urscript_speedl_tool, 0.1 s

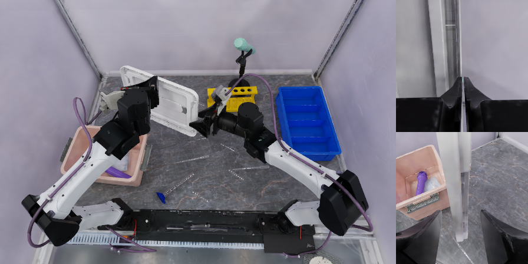R -32 679 442, -89 6 45, 45 20 87, 49. L -159 559 510, -12 14 98, 7 -99 15, 2. Camera 967, -3 87 50, 100 4 0

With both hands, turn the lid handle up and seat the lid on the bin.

speedl(in_tool([0.005, 0.004, -0.001, -0.01, 0.02, 0.02]), a=5) # right
rq_move(105) # right
speedl(in_tool([0.000, 0.000, 0.000, 0.00, 0.00, 0.00]), a=5) # left
rq_move(255) # left
